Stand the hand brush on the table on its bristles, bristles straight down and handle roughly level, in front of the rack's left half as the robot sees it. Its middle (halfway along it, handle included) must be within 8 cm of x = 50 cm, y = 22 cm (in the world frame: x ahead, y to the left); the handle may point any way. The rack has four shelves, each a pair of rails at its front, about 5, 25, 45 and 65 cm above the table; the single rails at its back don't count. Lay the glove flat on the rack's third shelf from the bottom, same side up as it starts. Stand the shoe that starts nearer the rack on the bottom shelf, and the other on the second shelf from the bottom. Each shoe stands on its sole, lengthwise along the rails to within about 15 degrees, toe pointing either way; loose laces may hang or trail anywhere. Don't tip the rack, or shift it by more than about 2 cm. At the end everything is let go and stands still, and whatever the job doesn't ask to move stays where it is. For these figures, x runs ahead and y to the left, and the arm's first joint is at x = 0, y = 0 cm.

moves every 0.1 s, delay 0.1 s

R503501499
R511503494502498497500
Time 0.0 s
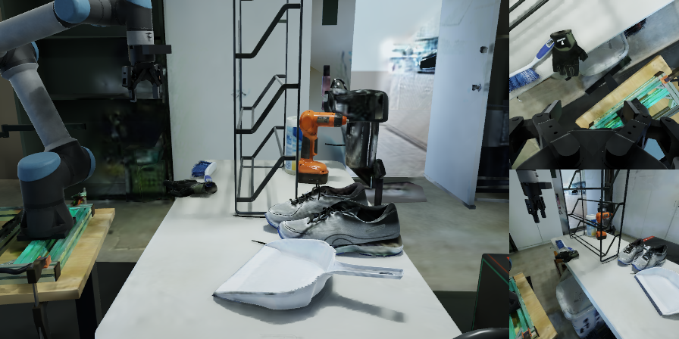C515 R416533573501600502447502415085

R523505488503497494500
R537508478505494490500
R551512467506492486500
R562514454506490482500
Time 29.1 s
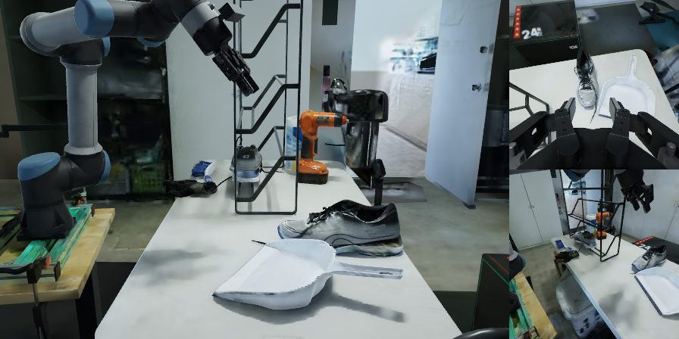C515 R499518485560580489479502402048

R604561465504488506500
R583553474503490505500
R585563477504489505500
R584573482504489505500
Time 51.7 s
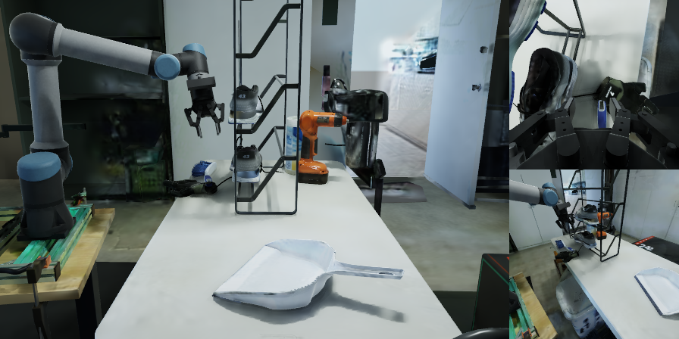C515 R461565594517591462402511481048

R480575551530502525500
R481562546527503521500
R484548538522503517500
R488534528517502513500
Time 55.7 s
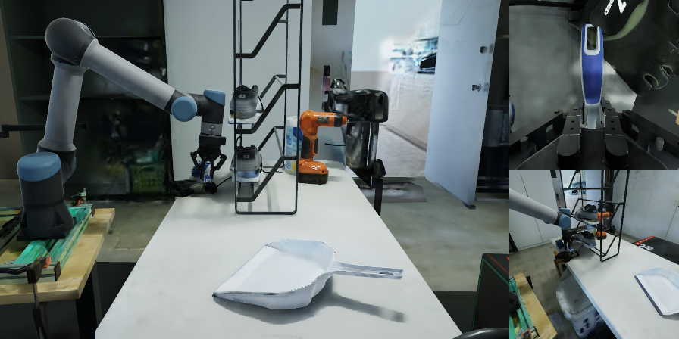C515 R455606613487599498403487482019

R500499500500500500481
R500499500500500500481
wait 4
R499487500
R498475500
R497464501500500499490
R496457501
R496459503500500494490
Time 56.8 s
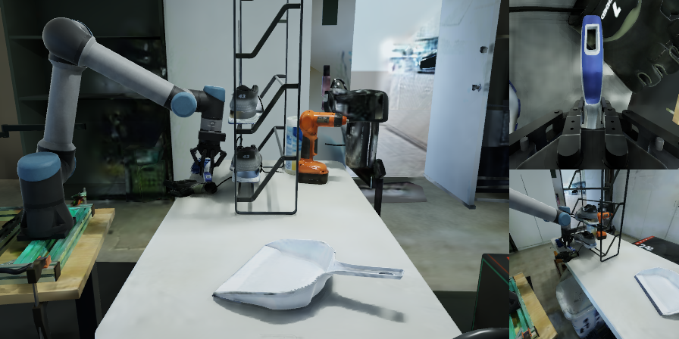C515 R455603613487599498403487482019

R496463505500499490490
R497473508500499483490
R498481511500498477490
R499488513500498472490
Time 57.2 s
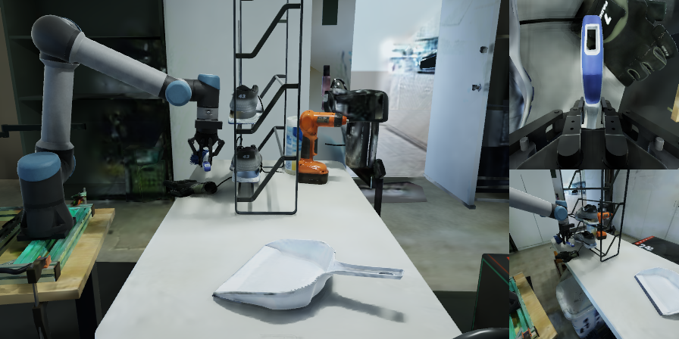C515 R455593613495600498402494482019

R499493515499497469490
R499495516499497468490
R499496516499497467490
R499497516500497467490
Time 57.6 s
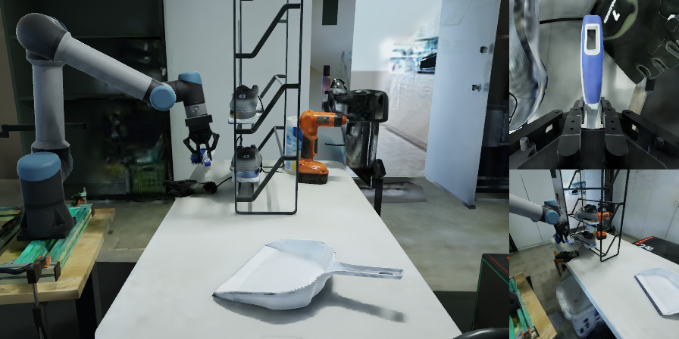C515 R455591616519598497404518480019

R499497516500497467490
R499496516500497467490
R498496516500498467490
R498496516500498467490
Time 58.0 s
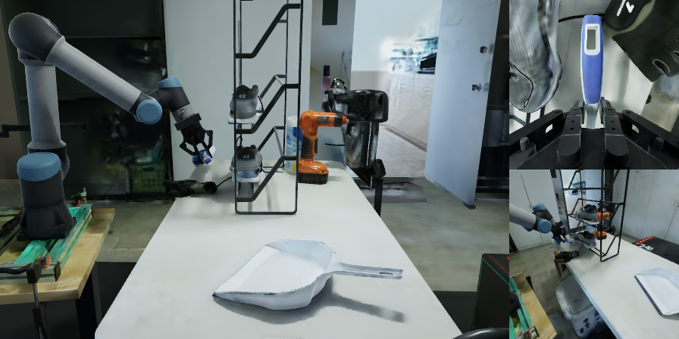C515 R455590620545589498413543477019

R497496516500498467490
R497497516500497467490
R497497515499497468490
R496498512499498475490
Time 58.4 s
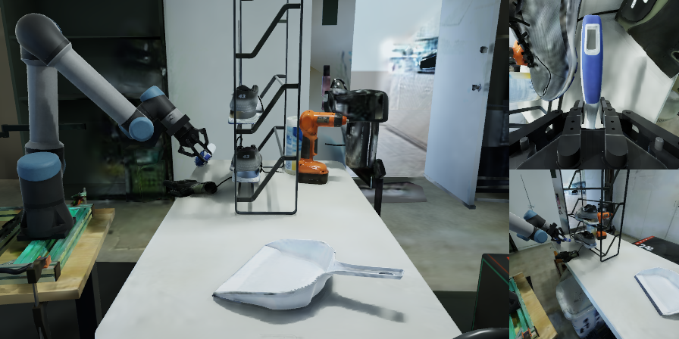C515 R456589624568574499428565476019

R496498511499498477490
R496499511500498478490
R496499510500498480490
R497499510500498480490
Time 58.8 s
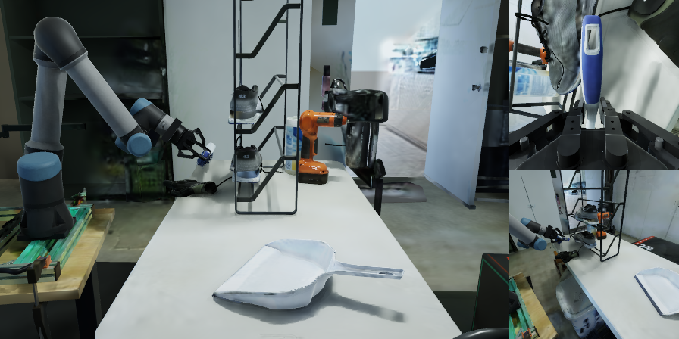C515 R456588626582558500444579475019

R496499509500498481490
R497500509499498482490
R497500508499498484490
R497500508499499485490
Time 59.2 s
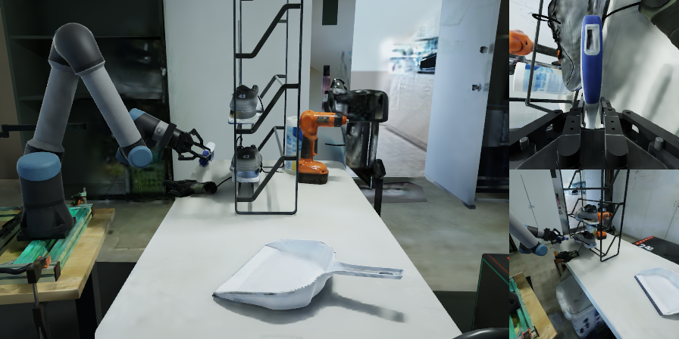C515 R456588628590544501458587474019

R497500507500499486490
R497500507500499487490
R497499507500499488490
R497499506500499489490
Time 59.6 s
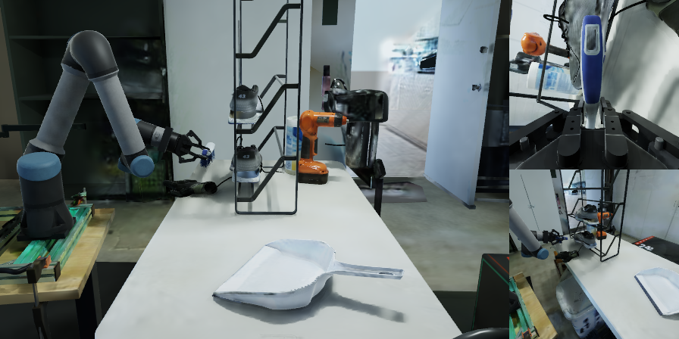C515 R455588630594533501469591473019

R498499506500499490490
R498500505500499492490
R498500505500499492490
R498500505500499492490
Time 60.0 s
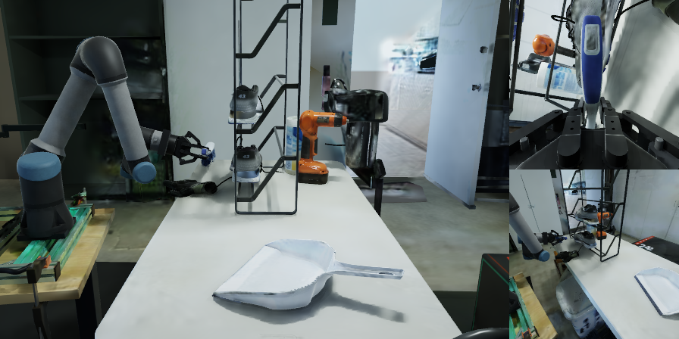C515 R455587631597525502476593473019

R498499506500499492490
R498499506500499491490
R498499506500499491490
R498499506500499491490
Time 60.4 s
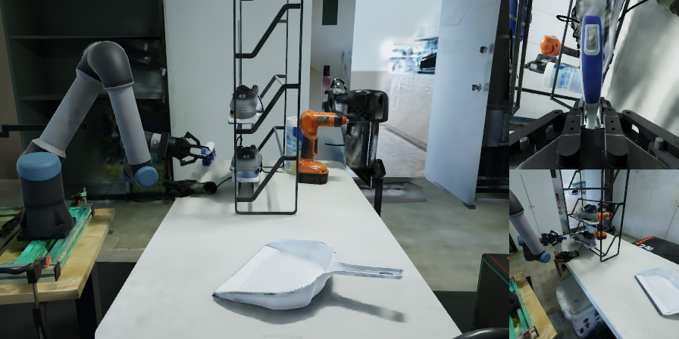C515 R455587632598518502483595473019

R498500506500499491490
R498500505500499493490
R498500504500499495490
R498500503500499497490
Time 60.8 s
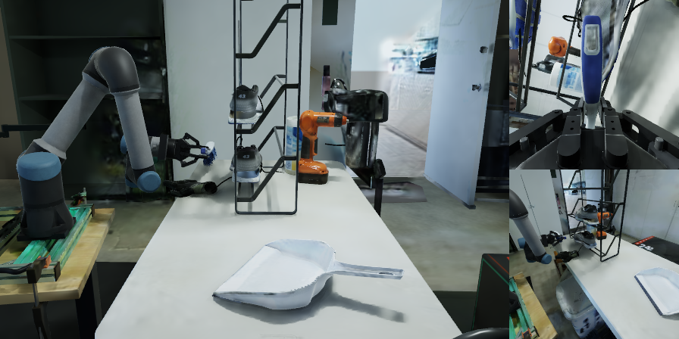C515 R455587632599512503489596473019

R498501502
R498501502
R498501502
hold
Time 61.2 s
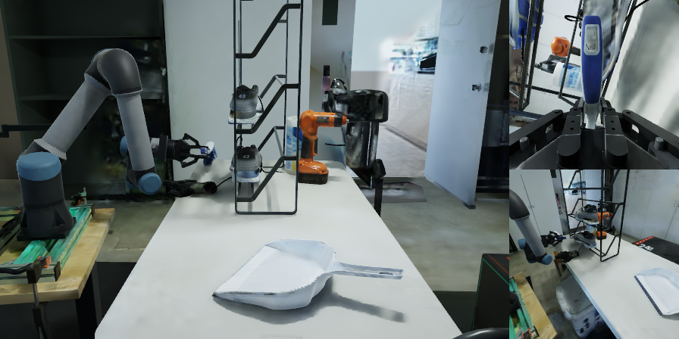C515 R455587633600509503492596473019

hold
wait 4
R500505499499500500490
R500511499499499499490
R500515498
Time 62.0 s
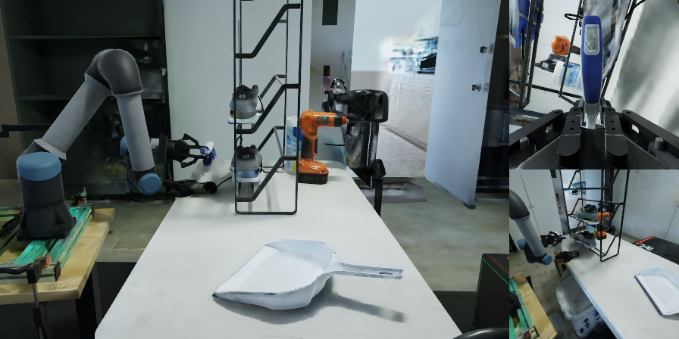C515 R454587633600509504492596473019

R501517498
R501516498
R501514498
R501510498
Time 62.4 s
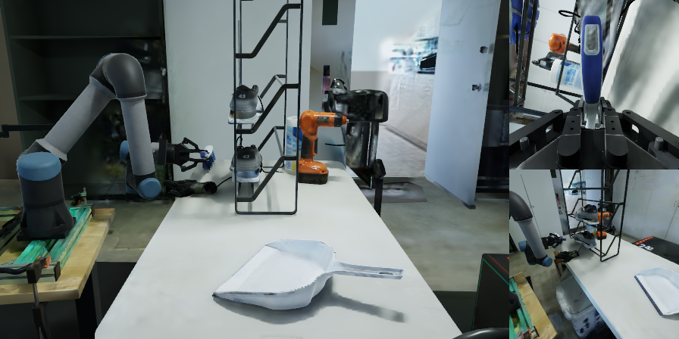C515 R454591633600509505493596472019

R501506498
R502503498500500500527
R502501498500500500527
R502500498500500500527
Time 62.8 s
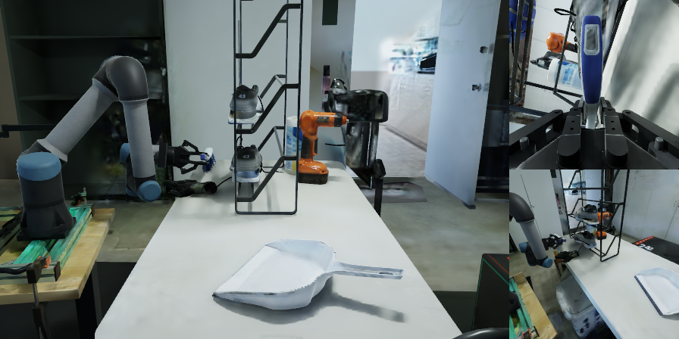C515 R454593633600509505493596472019

R501500499500500500527
R501500499500500500521
R500500500500500500507
hold
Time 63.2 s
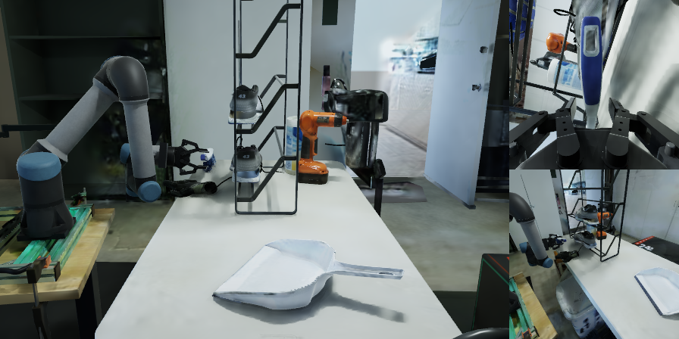C515 R455593633600509505493596472046

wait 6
R494499500
R489499500
R484499500
R481498499
R479497499
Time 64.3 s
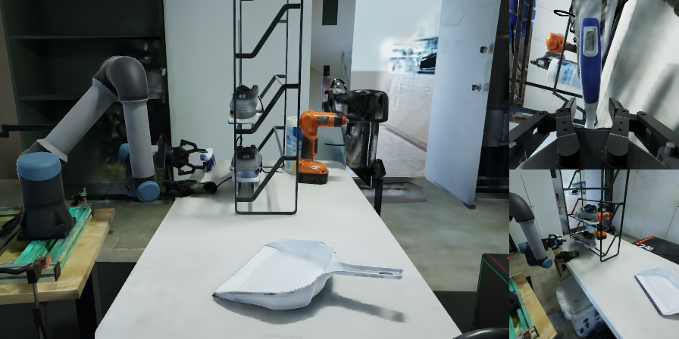C515 R453593633599509505493596472046

R479496499
R483496499
R485495498
R486494497501501500500
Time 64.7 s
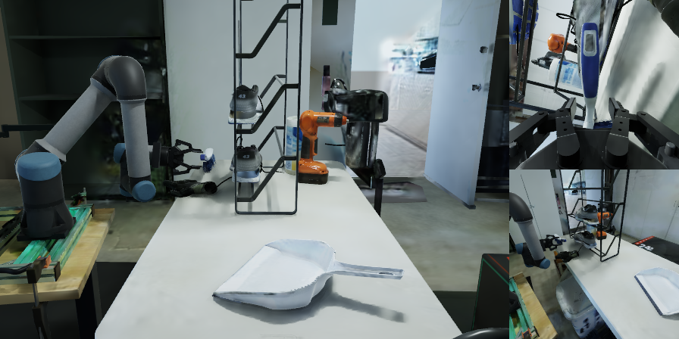C515 R448593633599509505493596472046

R487493497
R487493496501502501500
R489493497
R484487492503505504539
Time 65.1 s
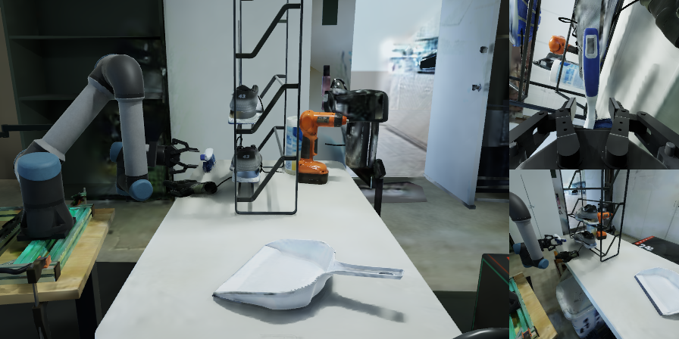C515 R446592632599509504492596472046

R477481486505508506539
R480483487504507505539
R484486490503506504539
R490491494502503502527
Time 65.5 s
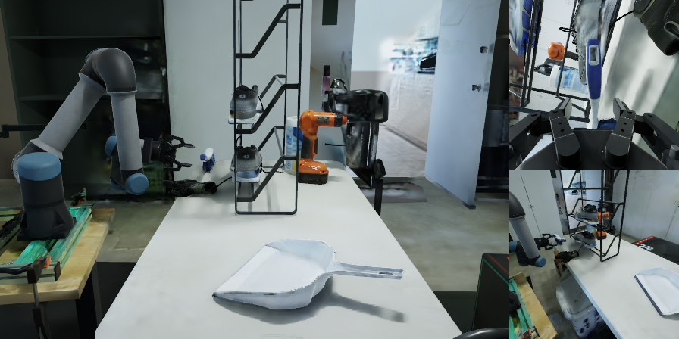C515 R441589629599513499487596475065

R495495497501502501513
R497497499
R498498499
hold
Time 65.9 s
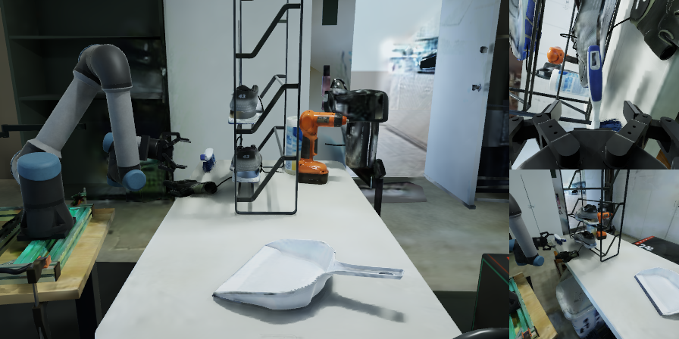C515 R439588628599515497485596477085

hold
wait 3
R501501499501500501500
R500501494502502504500
R498503487505505507500
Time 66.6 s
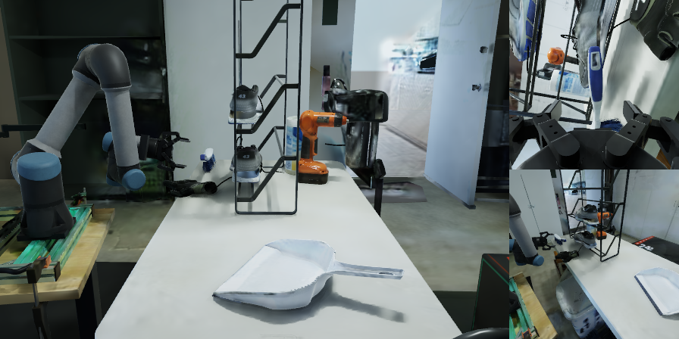C515 R439587628599515497485596477085

R495505478508509512500
R490507467510513515500
R484510458512517518500
R477513449513521519500
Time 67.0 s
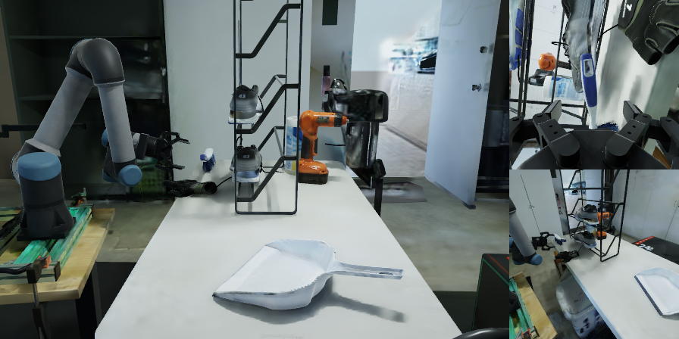C515 R438588624597524492475596484085

R469516443513523520500
R463519440512525519500
R459520440511525517500
R459520444509524514500
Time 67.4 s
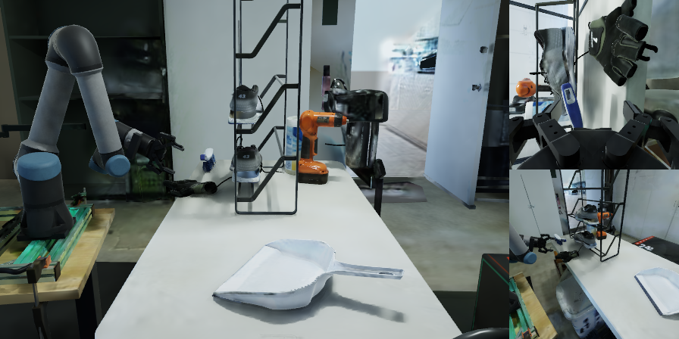C515 R433591613590539481460592497085

R463518451507521511500
R471514462504516508500
R480509474502511505500
R488505484501507503500
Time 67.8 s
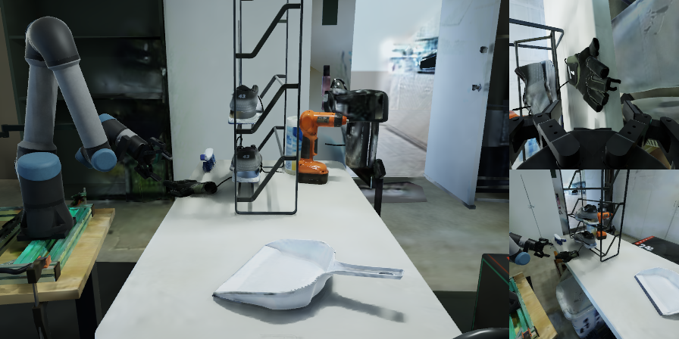C515 R423596600580551468450586513085

R494503491500504502500
R498501495
R499501497
R500500498
